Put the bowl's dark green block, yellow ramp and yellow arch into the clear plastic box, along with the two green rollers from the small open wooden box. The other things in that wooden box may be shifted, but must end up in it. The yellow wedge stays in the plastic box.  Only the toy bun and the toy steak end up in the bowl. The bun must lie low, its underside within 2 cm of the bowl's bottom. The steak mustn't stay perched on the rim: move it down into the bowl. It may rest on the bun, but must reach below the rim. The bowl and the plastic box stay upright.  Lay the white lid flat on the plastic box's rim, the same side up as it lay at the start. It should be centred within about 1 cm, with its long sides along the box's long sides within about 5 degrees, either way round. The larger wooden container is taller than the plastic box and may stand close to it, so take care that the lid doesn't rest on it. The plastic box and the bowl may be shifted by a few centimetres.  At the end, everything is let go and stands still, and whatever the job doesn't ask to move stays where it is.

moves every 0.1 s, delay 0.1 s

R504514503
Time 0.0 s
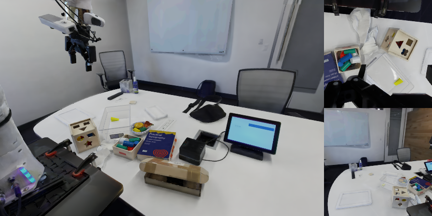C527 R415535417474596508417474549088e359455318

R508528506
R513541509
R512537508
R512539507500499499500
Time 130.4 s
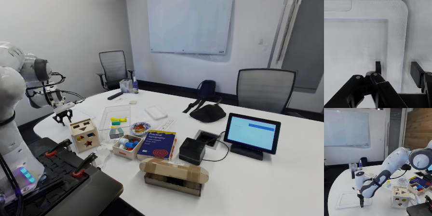C527 R306664520505600506438508422048e346534426

R499501501
R499502501
R499501500499500500460
R499501500499500500460
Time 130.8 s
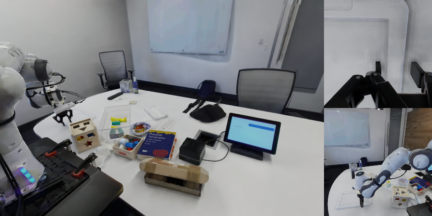C527 R306664520505600507438508422046e346535426

R499502499499500500460
R498503498499500500466
R499504497499501500476
R499504497500501500476
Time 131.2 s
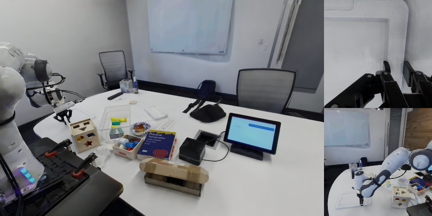C527 R306663521506600507438509422025e346535426

R499504497500501500476
R499504497
R499504497
R499504497
R499504497
R499504497
R499504497
R499504497
R499504497
R499504497
R499504497
R500498494
R502491491
R503477488
R505464485
R506441485
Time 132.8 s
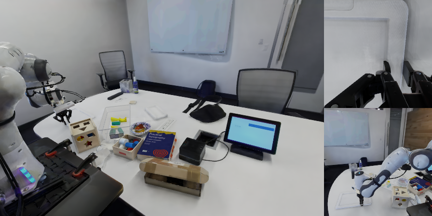C527 R306663520505600506439508421024e346533426

R507421488
R508429491
R520426488
R532427483
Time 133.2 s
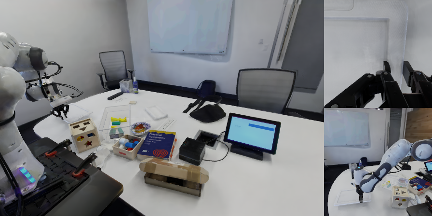C527 R304649520505600507439509421024e346520425

R544436478498505500490
R550443475498507500490
R552451472499509500490
R539463474499507500490
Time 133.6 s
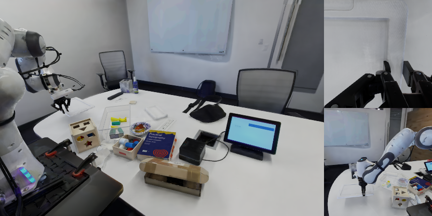C527 R312637519506600507437509423024e350507424

R538467473500508501490
R539469473501510501490
R544469473502512501490
R537472477502510500490
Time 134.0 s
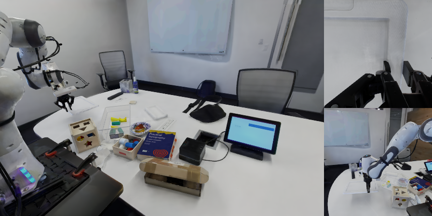C527 R324631513506600504431507428024e356497421

R539471477502510500490
R541471475502510501490
R545471473502512501490
R537474477502510501490
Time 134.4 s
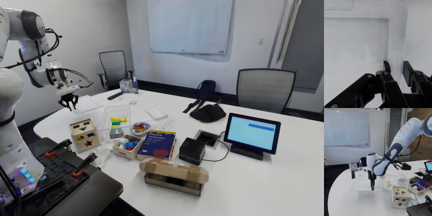C527 R333628510507600503426507433024e359491419

R539474476502510500490
R540474475502511500490
R544474473503512500490
R535476477503509501490
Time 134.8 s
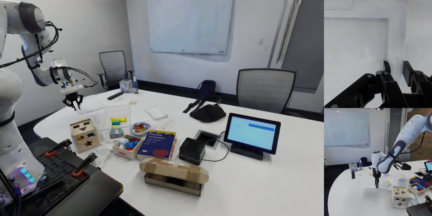C527 R345625505507600502420507440024e363485416

R537476475503510501490
R539476474502511501490
R544477472502512501490
R535478476503509500490
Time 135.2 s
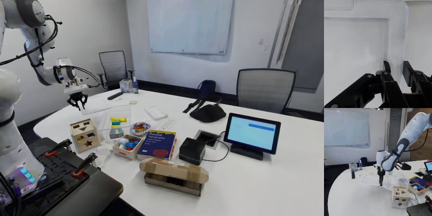C527 R355624501507600501416507446024e367481414

R536479476503510500490
R537479474503510500490
R542480472503512501490
R533480476503510501490
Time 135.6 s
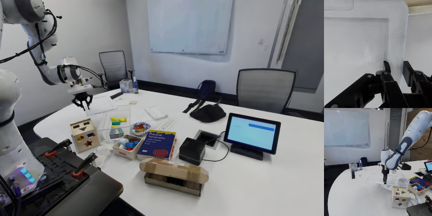C527 R367622496508600501411507454024e371477411

R536481475503510501490
R537482475503510500490
R541484473503511500490
R532484476503509500490
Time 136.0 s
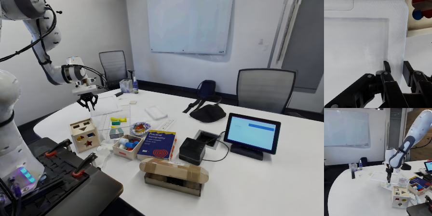C527 R378622492508600500408507462024e374475409

R533487476503510500490
R534490475503511500490
R537492474503512500490
R536498474503512501490
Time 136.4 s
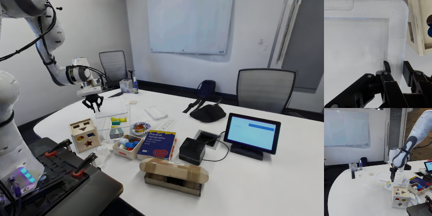C527 R388622487509600499405508469024e377473407

R531502475503511501490
R523503478503509501490
R514506483503507500490
R506508487503505500490
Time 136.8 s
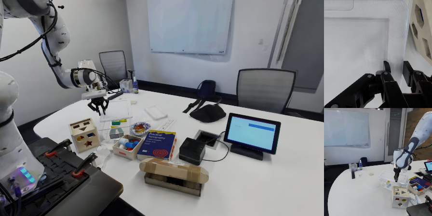C527 R397625482508600499403508477024e381474407

R502508491503504500490
R500505493503503500490
R501502494503503500490
R501501495503502500490
